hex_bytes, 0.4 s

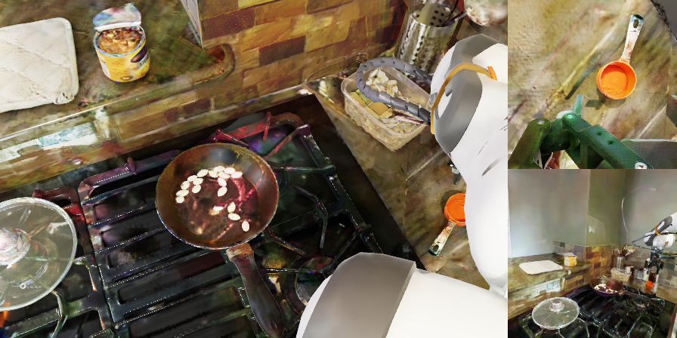R 368 699 433, 0 100 1, -95 -1 31, 80. Camera 815, 0 83 55, 100 0 0

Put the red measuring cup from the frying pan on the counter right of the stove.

7FC802803800800800176
